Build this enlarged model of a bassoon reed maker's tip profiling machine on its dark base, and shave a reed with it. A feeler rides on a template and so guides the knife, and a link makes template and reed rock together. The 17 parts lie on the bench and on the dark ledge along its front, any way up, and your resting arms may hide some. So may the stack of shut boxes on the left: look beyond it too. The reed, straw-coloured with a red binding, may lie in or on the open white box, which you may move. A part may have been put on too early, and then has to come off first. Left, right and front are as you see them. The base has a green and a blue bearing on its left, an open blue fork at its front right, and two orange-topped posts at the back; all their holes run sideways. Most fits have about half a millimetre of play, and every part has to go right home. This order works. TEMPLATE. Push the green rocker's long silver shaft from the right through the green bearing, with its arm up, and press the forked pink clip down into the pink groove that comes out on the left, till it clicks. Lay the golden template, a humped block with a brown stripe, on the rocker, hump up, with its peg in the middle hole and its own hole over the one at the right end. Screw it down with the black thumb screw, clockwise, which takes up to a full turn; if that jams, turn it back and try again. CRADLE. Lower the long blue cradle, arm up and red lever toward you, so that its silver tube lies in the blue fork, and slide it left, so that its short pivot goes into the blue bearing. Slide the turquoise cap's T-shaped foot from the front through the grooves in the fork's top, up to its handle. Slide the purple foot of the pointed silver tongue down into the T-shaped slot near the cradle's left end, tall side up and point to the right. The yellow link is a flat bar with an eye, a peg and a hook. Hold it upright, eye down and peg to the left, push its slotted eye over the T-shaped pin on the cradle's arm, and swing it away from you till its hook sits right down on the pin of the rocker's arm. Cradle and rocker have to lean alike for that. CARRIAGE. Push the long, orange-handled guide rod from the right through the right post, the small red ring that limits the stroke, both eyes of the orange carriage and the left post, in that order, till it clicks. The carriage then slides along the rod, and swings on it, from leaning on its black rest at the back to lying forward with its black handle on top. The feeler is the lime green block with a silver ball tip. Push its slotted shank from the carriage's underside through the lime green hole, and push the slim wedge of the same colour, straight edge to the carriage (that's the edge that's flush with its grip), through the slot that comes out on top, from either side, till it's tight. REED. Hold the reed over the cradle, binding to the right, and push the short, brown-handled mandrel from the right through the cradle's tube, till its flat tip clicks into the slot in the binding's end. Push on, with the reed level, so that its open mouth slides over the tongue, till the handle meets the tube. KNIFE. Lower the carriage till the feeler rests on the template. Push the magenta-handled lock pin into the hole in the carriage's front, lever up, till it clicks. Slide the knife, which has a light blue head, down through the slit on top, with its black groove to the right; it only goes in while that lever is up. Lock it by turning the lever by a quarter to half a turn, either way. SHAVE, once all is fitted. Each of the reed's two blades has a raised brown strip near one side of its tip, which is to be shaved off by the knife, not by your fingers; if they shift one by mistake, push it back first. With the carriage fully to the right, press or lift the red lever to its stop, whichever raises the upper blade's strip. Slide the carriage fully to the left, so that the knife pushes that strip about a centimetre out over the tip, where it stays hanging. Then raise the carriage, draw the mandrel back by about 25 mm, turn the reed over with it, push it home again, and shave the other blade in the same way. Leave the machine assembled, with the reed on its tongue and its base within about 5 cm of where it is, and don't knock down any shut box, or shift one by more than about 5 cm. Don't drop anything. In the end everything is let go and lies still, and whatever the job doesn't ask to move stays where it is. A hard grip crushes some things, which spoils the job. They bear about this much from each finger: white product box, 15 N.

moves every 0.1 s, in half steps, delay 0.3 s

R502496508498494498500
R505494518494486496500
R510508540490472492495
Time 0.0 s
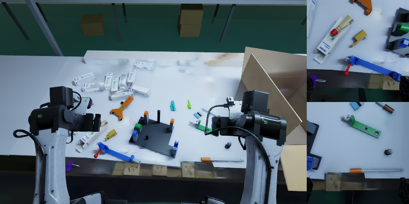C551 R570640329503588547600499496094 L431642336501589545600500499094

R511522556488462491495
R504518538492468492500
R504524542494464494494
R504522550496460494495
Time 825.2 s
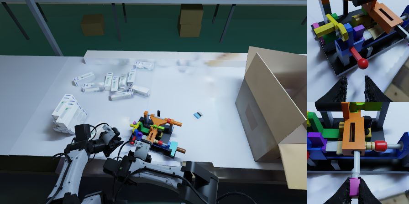C551 R490684323529559576593499464009 L459681334568558546560493420022

R502498504
R502498508
R505498512
R505500514
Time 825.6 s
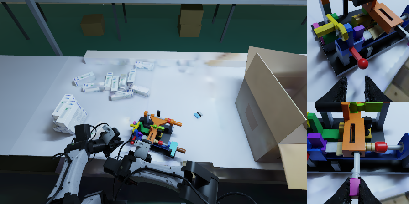C551 R490684323529559576593499464009 L459681334568558546560493420022

R505500514
R505500512
R505500512
R505500512
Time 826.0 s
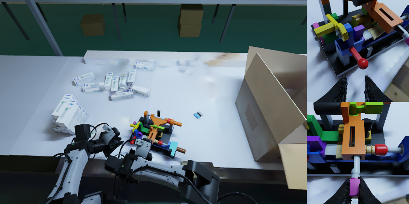C551 R491684325529558576593499464009 L459681334568558546560493420022

R505500512
R505500512
R502500508
R500500504
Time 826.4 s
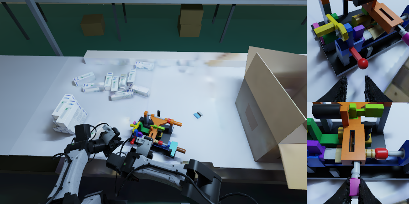C551 R492684327529558576593500464009 L459681334568558546560493420022

hold
hold
hold
R502500504
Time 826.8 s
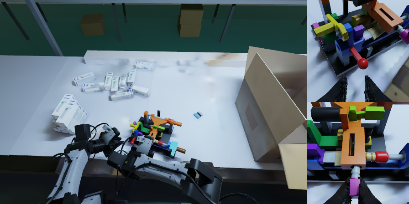C551 R492684328529558576593499464009 L459681334568558546560493420022

R502500508
R504500510
R505500512
R504500510
R504500510
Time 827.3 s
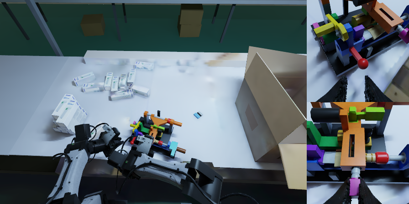C551 R492684329529558576593499464009 L459681334568558546560493420022

R504500510500500502492
R504500510
R505498512
R507496512
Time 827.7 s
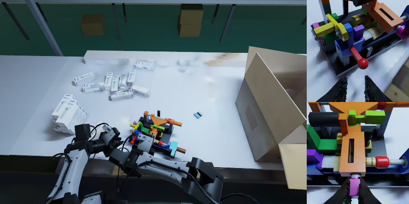C551 R493684331529558576593500464009 L459681334568558546560493420022

R506496510
R504496506
R504498506
R504498506
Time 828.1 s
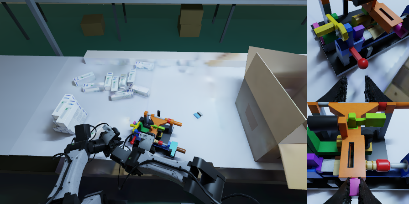C551 R494684332529558576593500465009 L459681334568558546560493420022

R504498506
R504498506
R504498504
R504498504
R504498504
R504498504
R504498504
R504498504
R504498504
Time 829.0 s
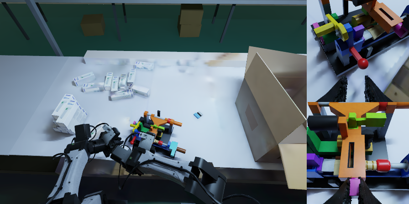C551 R494684332528559576594501465009 L459681334568558546560493420022

R502498504
R502498504
R502498504
R502498504504502498521
R502498504504502498521
R502498502502502498516
R488502491
R483504487
R485504487
R483496479
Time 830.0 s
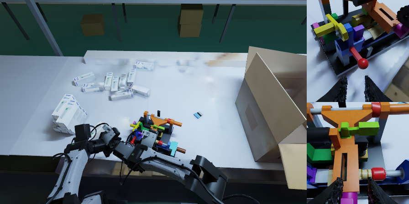C551 R497684335532558575592501461029 L459681334568558546560493420022

R487488475
R486476463
R482464457
R488470469
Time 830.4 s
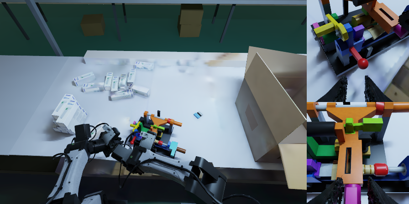C551 R495684333530558576593500464029 L459681334568558546560493420022

R501484484
R512498495500506496500
R508500500
R506500500
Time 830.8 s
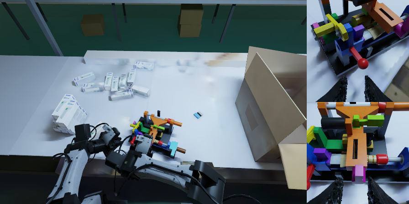C551 R491679327527558577594502465029 L459681334568558546560493420022

hold
hold
hold
hold
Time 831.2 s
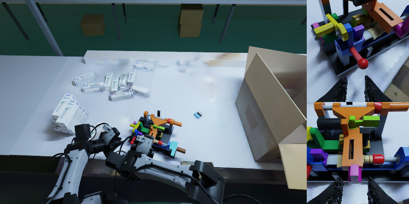C551 R492679326529557577593501464029 L459681334568558546560493420022

hold
hold
hold
hold
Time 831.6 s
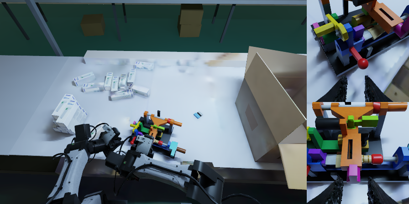C551 R492679326530557576593500463029 L459681334568558546560493420022

R494482490
R489464479
R491446476498498502500
R499440476
R513438489496496498500
R522434499496494500500
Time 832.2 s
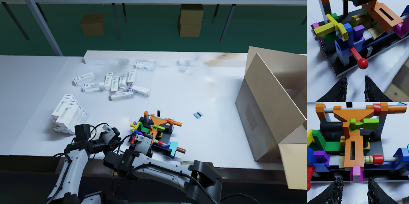C551 R490675326529557576593502463029 L459681334568558545560493420022

R528430507498492502500
R533422510498488504500
R537418516500488506500
R537420516500488506500
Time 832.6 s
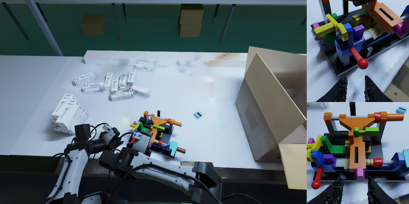C551 R490668325528557577594501465029 L459681334568558545560493420022

R533426518498486502505
R529430523498484500505
R529438525496480494505
R527444525494478492500
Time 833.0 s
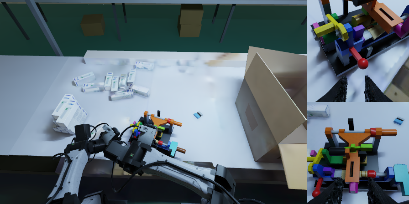C551 R495657328525557578595502468030 L459681334568558545560493420022

R521452523492478490500
R513460523492478490500
R509468522492478490500
R509470522490478490500
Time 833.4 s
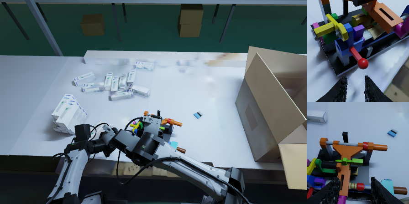C551 R502649332526556578596494472036 L459681334568558545560493420022

R507470522490476490506
R507470524489476489506
R507478524489476487506
R507480526487476485500
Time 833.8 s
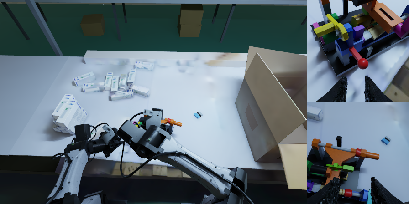C551 R506646336528557577596481479037 L459681334568558545560493420022

R507484530485474483500
R506486534485472481500
R506494536481470475505
R500500536481470477505
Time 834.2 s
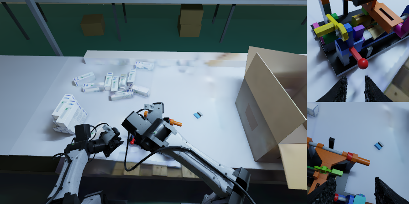C551 R510643340530558576594468487044 L459681334568558545560493420022

R496504534481472479500
R491504522487476489500
R489502519490478492500
R489502517490480496500
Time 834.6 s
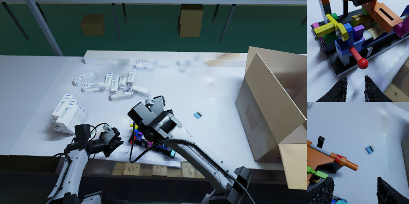C551 R514641345533560573589453499048 L459681334568558545560493420022

R491502520492482496500
R489500525492484498500
R489500525492484498500
R487500523492484498500
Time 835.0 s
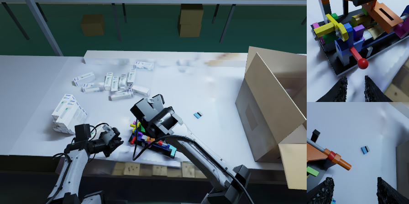C551 R516642347534561571583445508048 L459681334568558545560493420022

R487502515494486502500
R483500511496488506500
R482500509498490508500
R482500509498492510500
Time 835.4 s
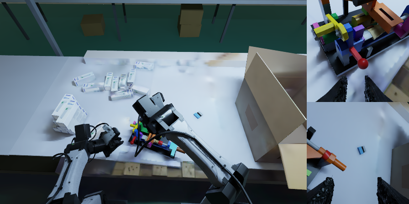C551 R518642350535562570579440514048 L459681334568558545560493420022

R482500509501492512500
R482500509501494512500
R482498509501494512500
R486496507502496510500
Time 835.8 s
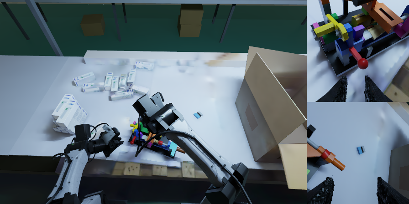C551 R518642350535563570578439516048 L459681334568558545560493420022

R490496504502498506500
R496494502
R500496500
R500496500
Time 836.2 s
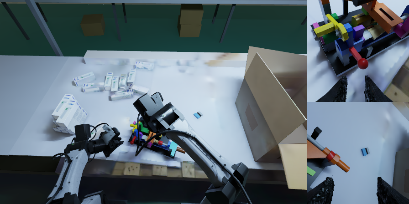C551 R516643351531565570579442519048 L459681334568558545560493420022

R502496500
R502496500
hold
hold
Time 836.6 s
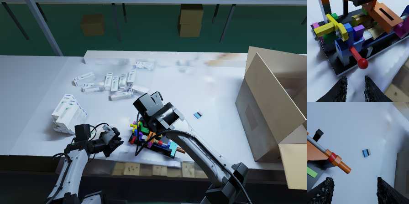C551 R515642351530565570580443519048 L459681334568558545560493420022

hold
R513502511493492488506
R525506525485484475506
R534512536478478467506
R532520542472472461500
R528530541466468458505
R526534541464464458500
R530536539462462458505
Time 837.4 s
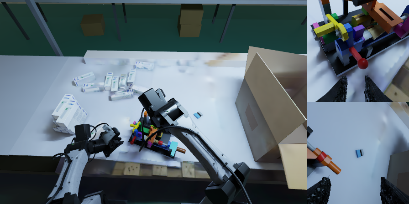C551 R520641355533565569573437525056 L459681334568558545560493420022

R534536534462462458500
R534538536460462460505
R534540536460460462500
R534544536458460464505
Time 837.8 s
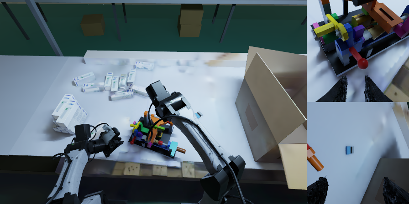C551 R526643363536568564556429544062 L459681334568558545560493420022

R538548534456460464500
R536550534456458466500
R538554532454458466500
R540560530454456468506
